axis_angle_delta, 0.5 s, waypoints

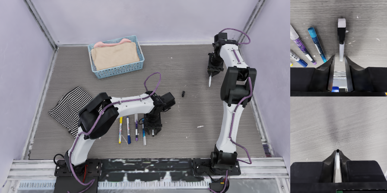R 485 -356 48, 25 -7 -97, -23 -97 1, 9. L 171 -27 13, 0 1 -100, 2 -100 -1, 27. Camera -159 -9 949, 49 1 -87, 0 -100 -2

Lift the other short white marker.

right position: -3.0 7.0 4.0; rotation: 0.76 0.23 0.61 10.0; gripper: 0.0
left position: 0.8 -0.2 4.2; rotation: -0.41 -0.05 -0.91 16.1; gripper: 4.0
